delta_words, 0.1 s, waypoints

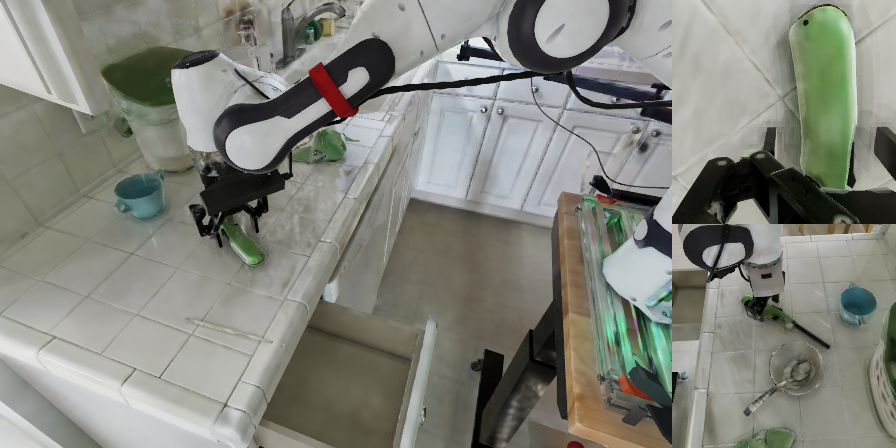R -200 521 556, 0 100 0, -84 0 -55, 74. Camera 537, 0 66 75, 100 0 0

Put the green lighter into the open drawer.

R right 1 up 1 near 1 cw 1 close 40
